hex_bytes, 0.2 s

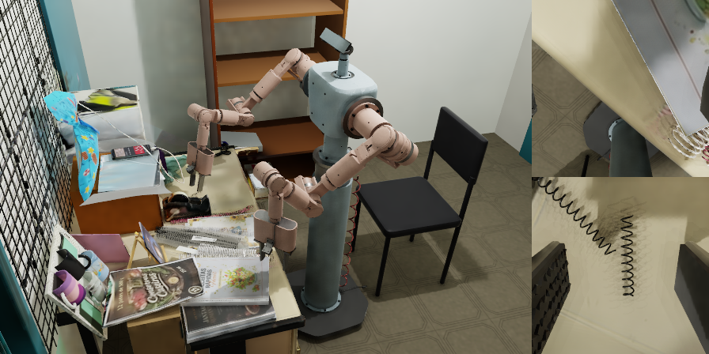R -311 1240 1745, -18 97 -17, -66 1 75, 51. L 27 1173 1203, -1 100 -2, -86 0 51, 82. Camera 1292, 0 56 83, 100 0 0

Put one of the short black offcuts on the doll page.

80880D81C80481279FBD8800800800800800800000
